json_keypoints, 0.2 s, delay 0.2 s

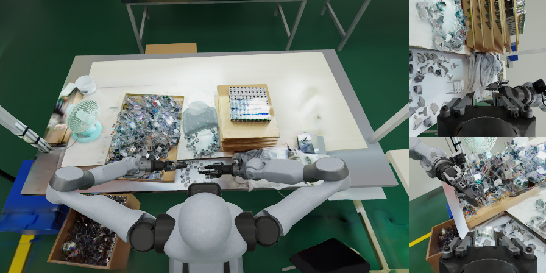R 364 3 129, 20 87 -44, 87 -36 -33, 34. L 383 97 152, 11 -95 -28, -6 -29 96, 31. Camera -135 -1 1319, 52 -1 -86, -3 -100 -1
{"right": {"points": [340.0, -101.5, 182.7, 340.3, 13.1, 138.2, 387.1, -6.5, 120.5]}, "left": {"points": [370.4, 211.4, 186.4, 381.6, 89.5, 177.0, 384.6, 104.4, 127.9]}}

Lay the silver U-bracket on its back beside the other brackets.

{"right": {"points": [330.4, -108.5, 190.5, 346.7, -8.8, 125.0, 363.6, -17.6, 118.9]}, "left": {"points": [369.1, 201.9, 190.9, 385.6, 83.8, 161.6, 391.4, 107.7, 115.3]}}
